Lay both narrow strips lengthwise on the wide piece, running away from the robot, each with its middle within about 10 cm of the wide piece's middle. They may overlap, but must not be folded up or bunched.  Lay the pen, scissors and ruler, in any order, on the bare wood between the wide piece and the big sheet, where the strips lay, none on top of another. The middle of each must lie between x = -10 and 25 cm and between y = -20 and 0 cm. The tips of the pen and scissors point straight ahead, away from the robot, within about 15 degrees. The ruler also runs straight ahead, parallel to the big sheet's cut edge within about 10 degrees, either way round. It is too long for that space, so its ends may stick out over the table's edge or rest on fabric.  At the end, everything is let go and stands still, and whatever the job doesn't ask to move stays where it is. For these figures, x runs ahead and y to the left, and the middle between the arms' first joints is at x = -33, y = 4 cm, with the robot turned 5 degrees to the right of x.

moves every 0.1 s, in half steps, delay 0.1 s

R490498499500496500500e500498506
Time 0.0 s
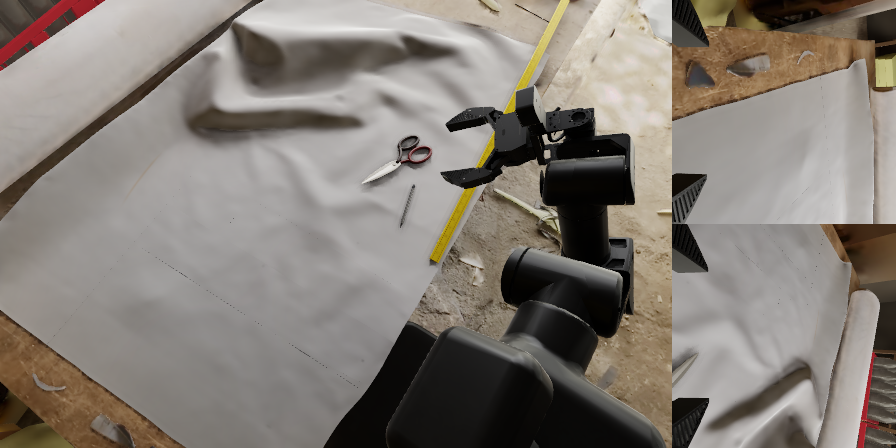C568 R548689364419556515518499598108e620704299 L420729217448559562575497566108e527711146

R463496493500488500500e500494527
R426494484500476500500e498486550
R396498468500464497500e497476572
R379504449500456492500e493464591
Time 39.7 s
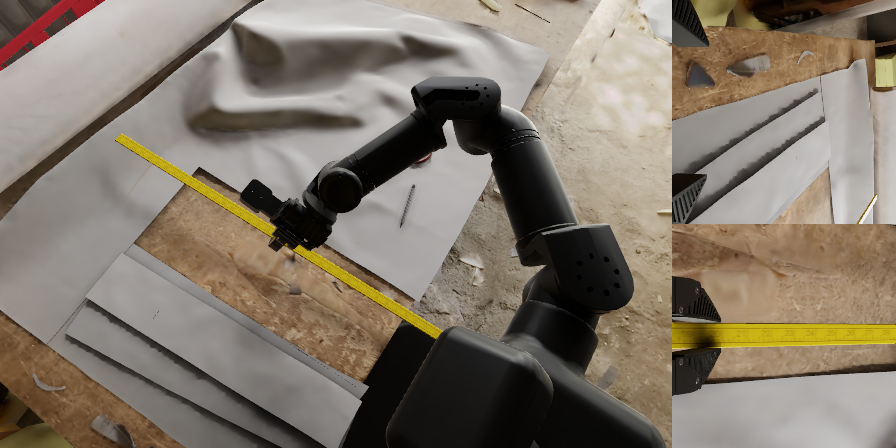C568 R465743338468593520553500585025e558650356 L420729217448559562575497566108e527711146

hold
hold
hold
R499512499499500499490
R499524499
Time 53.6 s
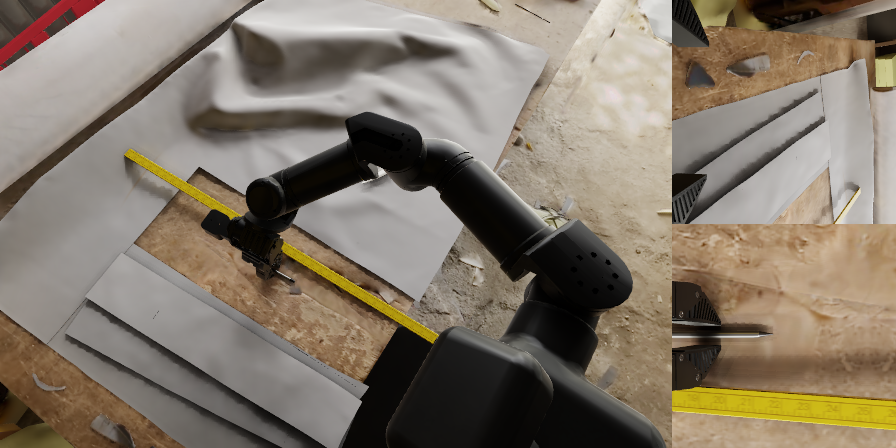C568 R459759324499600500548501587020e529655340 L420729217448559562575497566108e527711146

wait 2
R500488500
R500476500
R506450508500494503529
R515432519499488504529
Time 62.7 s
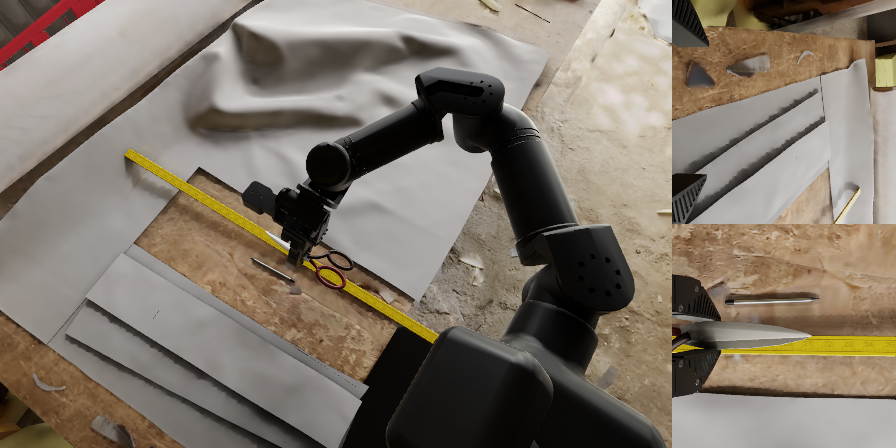C568 R476744320493600497552506585028e552649353 L420729217448559562575497566108e527711146

R479552384505500488490e404516451
R490540413505500491490e430512458
R497526446503500494490e459508474
R502512480e484504488
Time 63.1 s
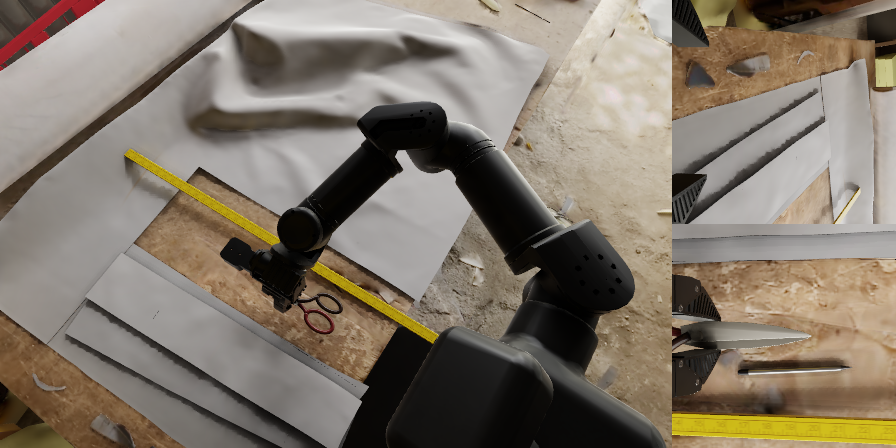C568 R472751301499600500552501585028e536651346 L420729217448559562575497566108e527711146

R503506497
hold
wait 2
R501514499
R503526500
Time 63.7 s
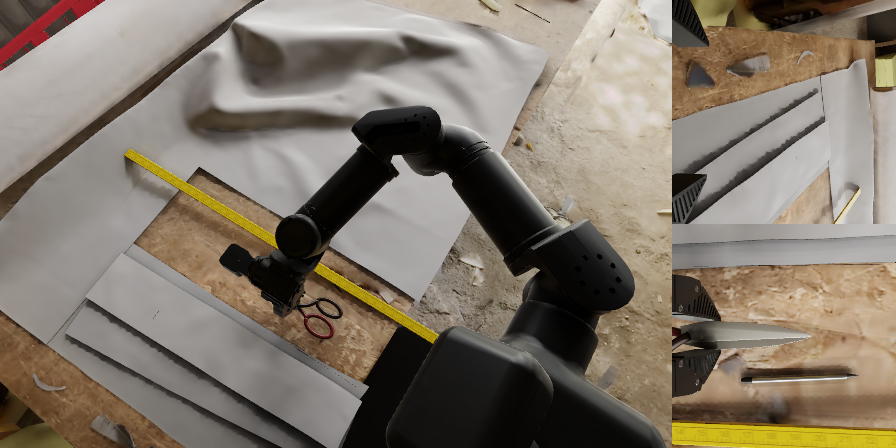C568 R472752301499600500553500585028e535652345 L420729217448559562575497566108e527711146

R503532500
R503532500
R501532499
R503522500
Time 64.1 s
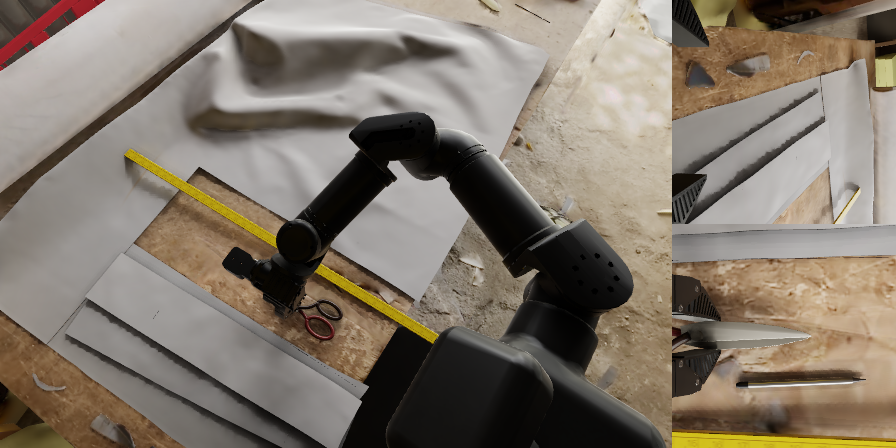C568 R473758301499600500553500585028e534654344 L420729217448559562575497566108e527711146

R503508500501500499516e503516500
R503504500500498500516e503514500
R501502499499500499514
R501502501500500500506
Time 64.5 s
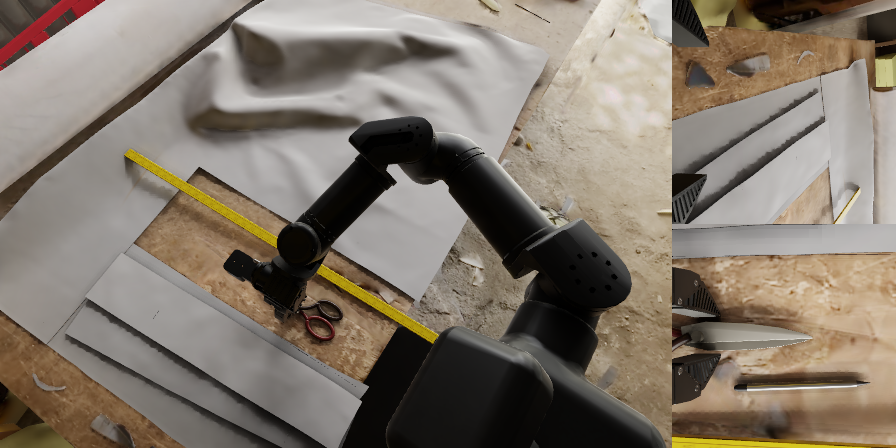C568 R473759301500600500552500585040e534656344 L420729217448559562575497566108e527711146

hold
hold
hold
hold
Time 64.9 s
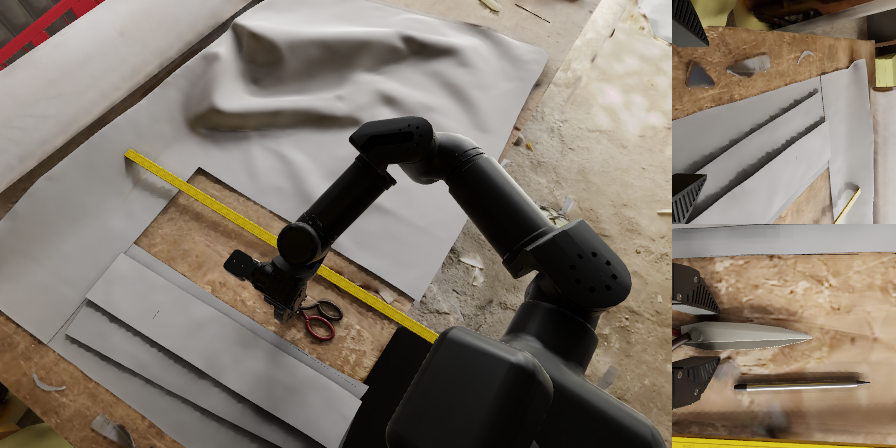C568 R473759301500600500552500585042e535656344 L420729217448559562575497566108e527711146

R500486500
R500470500
R502438510500500500523
R507418522500500500523
R515412546500500503540
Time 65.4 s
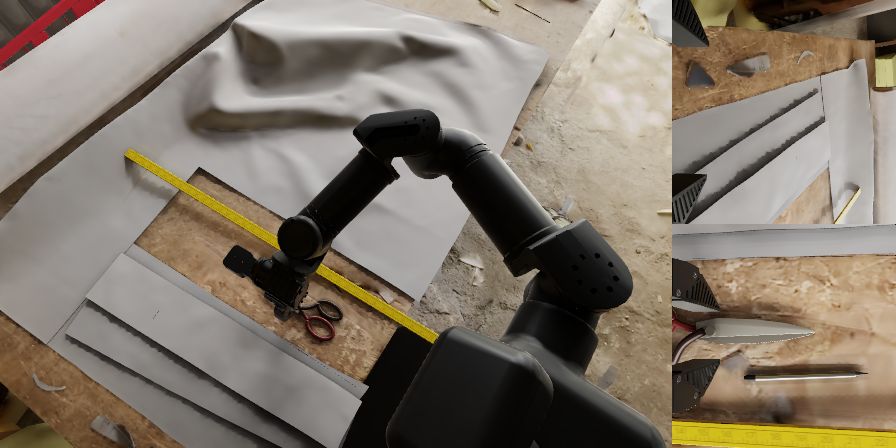C568 R475750303501600500552499585058e539652347 L420729217448559562575497566108e527711146

R527414565500500503532e567466539
R538420580500502503540e578468539
R538426583499502501527
R543428587501500501517
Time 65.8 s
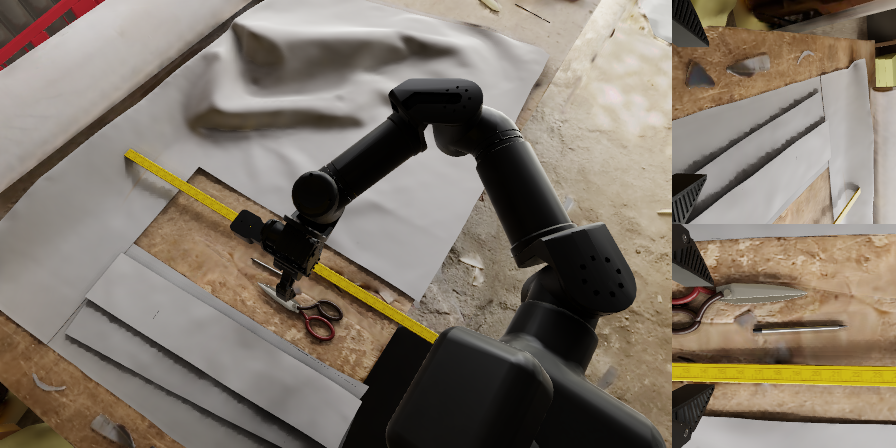C568 R483734317501600500552500585101e551645353 L420729217448559562575497566108e527711146

R540430590500500503507
R522458553
R502482521
R499496499
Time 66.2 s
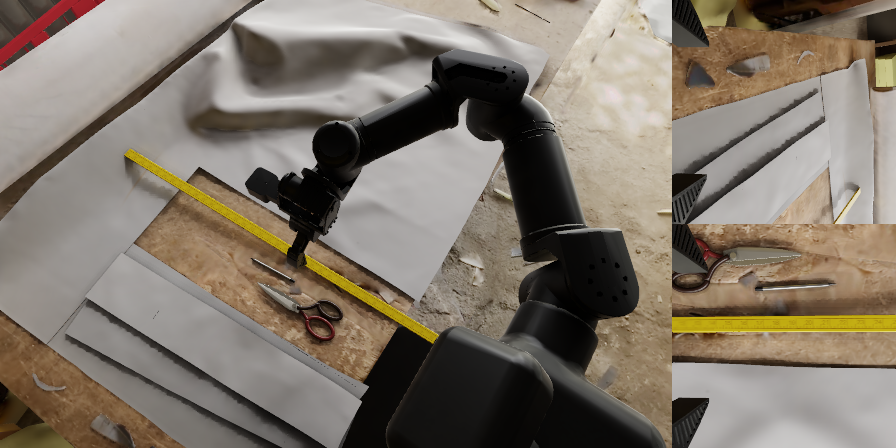C568 R488726329500600500552500585108e561641357 L420729217448559562575497566108e527711146

hold
hold
hold
hold
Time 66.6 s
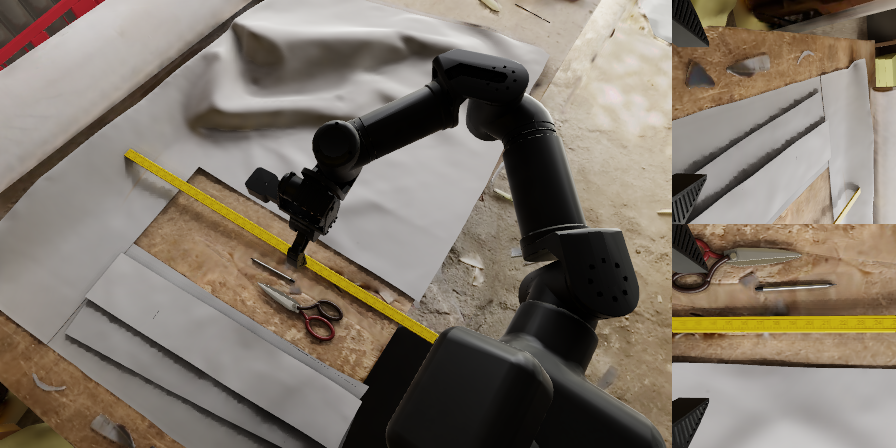C568 R488726329500600500552500585108e561641357 L420729217448559562575497566108e527711146

hold
hold
hold
hold
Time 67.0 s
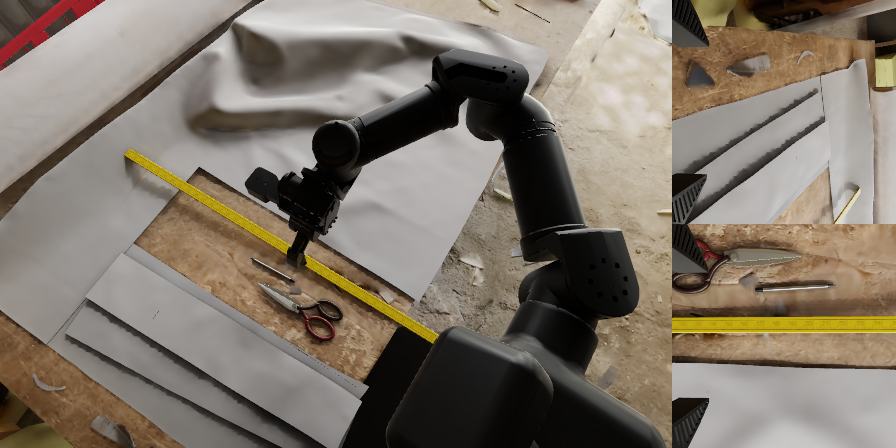C568 R488726329500600500552500585108e561641357 L420729217448559562575497566108e527711146

hold
hold
hold
hold
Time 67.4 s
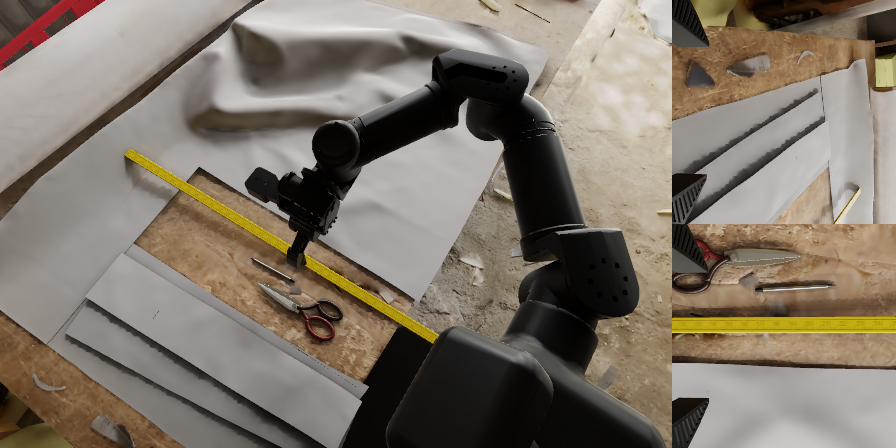C568 R488726329500600500552500585108e561641357 L420729217448559562575497566108e527711146

done
